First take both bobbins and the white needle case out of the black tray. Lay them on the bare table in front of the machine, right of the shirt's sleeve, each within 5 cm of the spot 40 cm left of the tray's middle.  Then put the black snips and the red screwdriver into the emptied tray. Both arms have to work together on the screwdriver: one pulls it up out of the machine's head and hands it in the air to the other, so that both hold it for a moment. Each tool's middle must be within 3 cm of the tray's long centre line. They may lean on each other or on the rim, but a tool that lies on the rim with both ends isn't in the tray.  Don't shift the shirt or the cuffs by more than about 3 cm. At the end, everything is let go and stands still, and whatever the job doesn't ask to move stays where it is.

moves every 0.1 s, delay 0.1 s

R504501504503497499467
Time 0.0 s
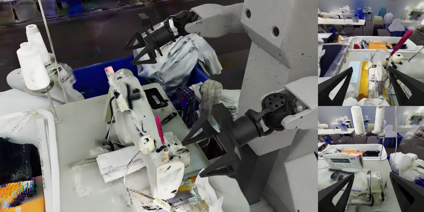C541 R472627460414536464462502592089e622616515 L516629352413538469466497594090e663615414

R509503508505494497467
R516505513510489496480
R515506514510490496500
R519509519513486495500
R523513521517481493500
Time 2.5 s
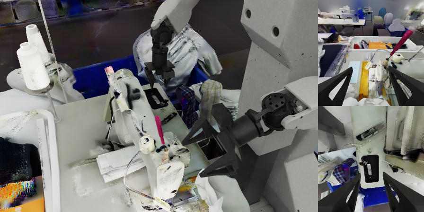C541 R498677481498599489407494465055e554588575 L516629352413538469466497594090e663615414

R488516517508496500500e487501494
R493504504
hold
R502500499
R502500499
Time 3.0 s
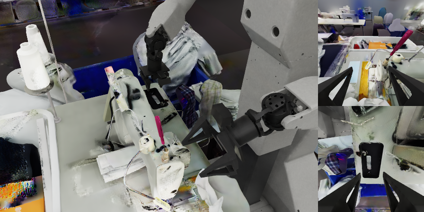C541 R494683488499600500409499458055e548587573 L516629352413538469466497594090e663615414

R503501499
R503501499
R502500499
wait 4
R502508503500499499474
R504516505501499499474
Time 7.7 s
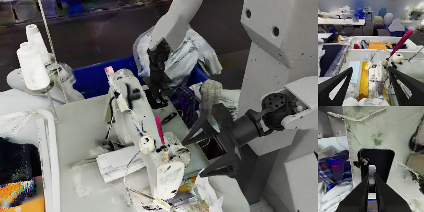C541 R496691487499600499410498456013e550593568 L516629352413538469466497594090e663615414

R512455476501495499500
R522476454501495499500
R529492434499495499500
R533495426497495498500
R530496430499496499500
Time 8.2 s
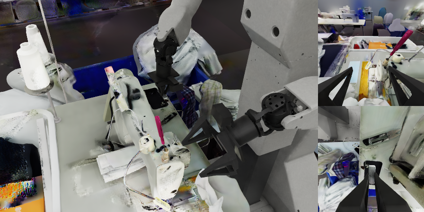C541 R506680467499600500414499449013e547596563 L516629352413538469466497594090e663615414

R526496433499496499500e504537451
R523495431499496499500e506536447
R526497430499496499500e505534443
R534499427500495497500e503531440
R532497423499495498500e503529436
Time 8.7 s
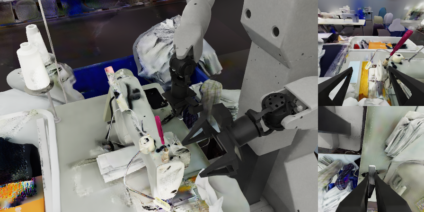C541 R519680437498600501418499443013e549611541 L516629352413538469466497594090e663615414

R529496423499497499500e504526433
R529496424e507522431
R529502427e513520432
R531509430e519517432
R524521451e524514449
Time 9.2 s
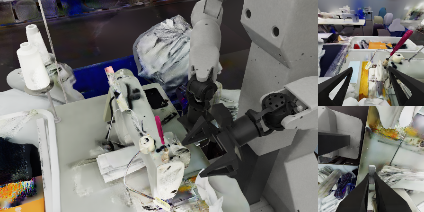C541 R528680410497600499420497441013e552620518 L516629352413538469466497594090e663615414

R517530471e526510465
R511529491
R507524505502499497500
R501518507
R501512504e517503495
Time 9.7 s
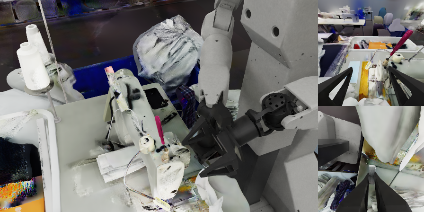C541 R533693400498600500420498439013e561624504 L516629352413538469466497594090e663615414

R502508503e519503495
R508507500
R513505501501499497500
R506502503
R502501503
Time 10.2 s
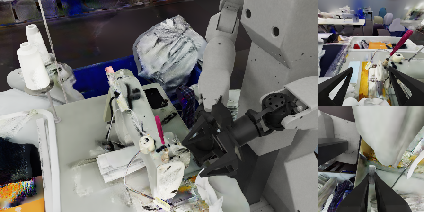C541 R533695400498600499420498439013e565625503 L516629352413538469466497594090e663615414

R501501503
R502500503
R502500503
R501500502
hold
hold
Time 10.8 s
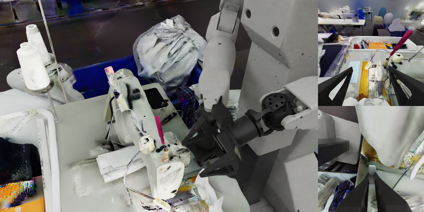C541 R533695400499600500420499440013e565625503 L516629352413538469466497594090e663615414

hold
R500500500500500500508
R500501501500500500508
R500500500500500500506
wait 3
R500489500
R500478500
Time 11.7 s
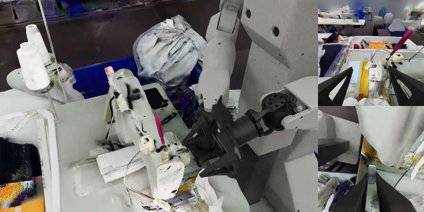C541 R534694400500600500420500439020e564624504 L516629352413538469466497594090e663615414

R496463507500491501500
R490454513499482502500e476494521
R479468535499477502500e470489540
R471487552500476502500
R469501568502474501500
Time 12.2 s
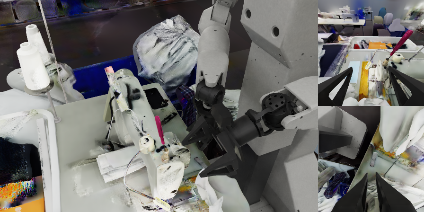C541 R530678408500600498440499420020e555621515 L516629352413538469466497594090e663615414

R468503574502473502500e467472570
R469501575501472501500e467466572
R468499577500470501500e467459573
R463499581500468501514e468453575
R463500585501467501514e471449574
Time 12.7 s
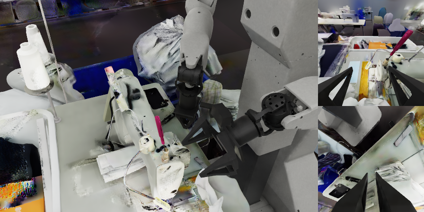C541 R521679431500600500469499405022e545612537 L516629352413538469466497594090e663615414

R471500569501474500508e478457559
R470500570501474500500e480454557
R478500552501481500500e486465541
R475500554501481501500e487463539
R484500536501487501500
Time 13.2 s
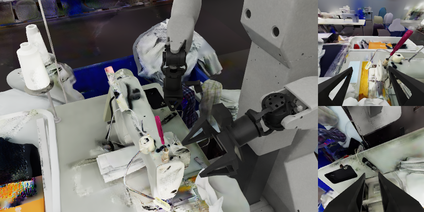C541 R510680456500600500504500400032e537597557 L516629352413538469466497594090e663615414

R481501541501485501500
R476502548500479500500
R478508550501481500500
R477514550504488502500
R490519525501494501500
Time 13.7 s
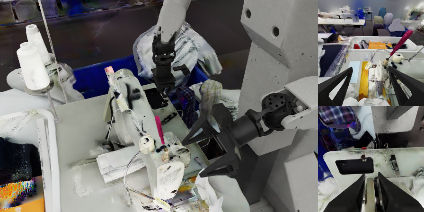C541 R499683480499600501535502406032e534583570 L516629352413538469466497594090e663615414

R504521505
R507519497
R507517497
R504513498
R503510499
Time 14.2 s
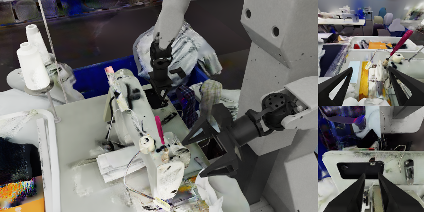C541 R500690482500600501538500407032e534583570 L516629352413538469466497594090e663615414

R503508498
R503507498
R502505497
R502502498
R501501498
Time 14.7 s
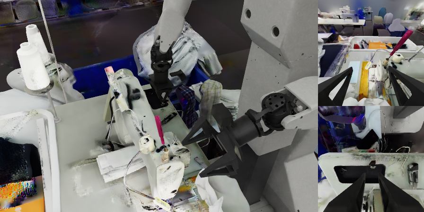C541 R501692482500600501537500407032e535584570 L516629352413538469466497594090e663615414

R501501498
R501501498
R501501498
R501501498
R501501498
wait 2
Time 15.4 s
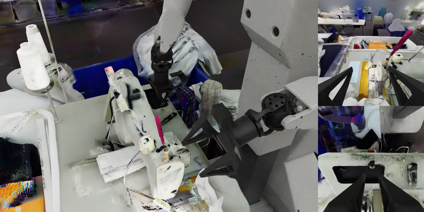C541 R501693481500600500538500407032e535584569 L516629352413538469466497594090e663615414

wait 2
R498495501
R495489500
R494493501
R494499502
R494503502
R496505501
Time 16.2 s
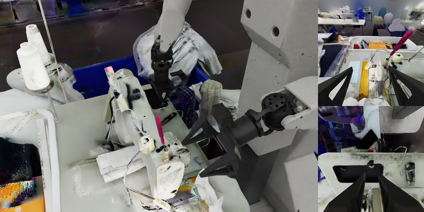C541 R500692482500600500537500407032e535584569 L516629352413538469466497594090e663615414

R498504500
R499503498
R499501498
hold
hold
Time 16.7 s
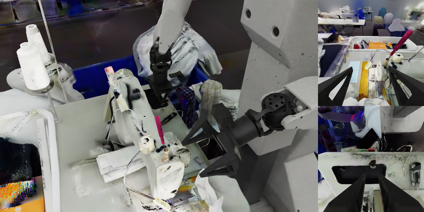C541 R500693481500600500537500407032e535585569 L516629352413538469466497594090e663615414

hold
R497505500
R496510500
R497508500
R501507499
R502507500
R503508500
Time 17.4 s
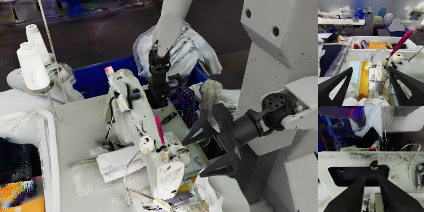C541 R498697481500600500537500407032e535586568 L516629352413538469466497594090e663615414

R506506502
R507503502
R508501503
R508501504
R505501502500501500481
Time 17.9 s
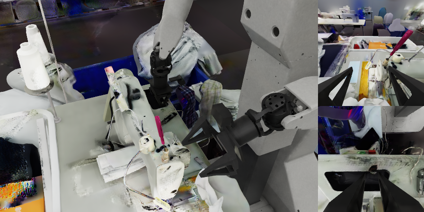C541 R500699482500600500538500407032e535587567 L516629352413538469466497594090e663615414

R502501503501501501481
R500500504501500501489
R500500503e497497501
R500500503
R501500503
